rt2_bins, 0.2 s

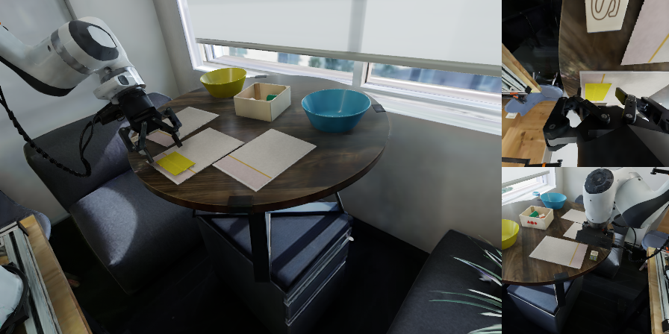R 443 4 21, 1 -54 -84, 100 2 0, 81. Camera 232 -584 382, 51 62 -60, 71 -69 -11

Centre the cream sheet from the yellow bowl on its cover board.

0 128 127 130 128 128 128 22
